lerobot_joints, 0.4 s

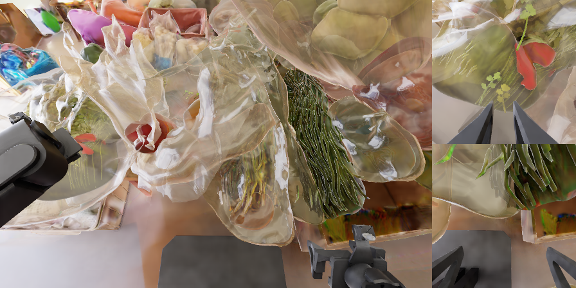R joints 52 8 -6 -124 -10 0 36, 237 -250 34, 61 0 -80, 0 -100 0, 99. L joints 8 -52 -32 116 39 85 -78, 426 402 115, 25 25 -94, 72 -70 0, 23. Torso joints 27. Base. Camera 219 26 557, 50 0 -87, 0 -100 0
{"right_j1.pos": 51.7, "right_j2.pos": 8.1, "right_j3.pos": -5.6, "right_j4.pos": -124.5, "right_j5.pos": -9.9, "right_j6.pos": 0.1, "right_j7.pos": 35.9, "right_grip.pos": 99, "left_j1.pos": 8.3, "left_j2.pos": -51.9, "left_j3.pos": -31.6, "left_j4.pos": 116.2, "left_j5.pos": 39.4, "left_j6.pos": 85.4, "left_j7.pos": -77.8, "left_grip.pos": 23, "t1.pos": 27.3, "forward.pos": 0.0, "left.pos": 0.0, "turn_left.pos": 0.0}

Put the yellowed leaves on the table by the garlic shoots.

{"right_j1.pos": 51.7, "right_j2.pos": 8.1, "right_j3.pos": -5.6, "right_j4.pos": -124.5, "right_j5.pos": -9.9, "right_j6.pos": 0.1, "right_j7.pos": 35.9, "right_grip.pos": 99, "left_j1.pos": 7.3, "left_j2.pos": -50.6, "left_j3.pos": -30.7, "left_j4.pos": 114.3, "left_j5.pos": 39.5, "left_j6.pos": 84.2, "left_j7.pos": -75.8, "left_grip.pos": 25, "t1.pos": 27.3, "forward.pos": 0.0, "left.pos": 0.0, "turn_left.pos": 0.0}
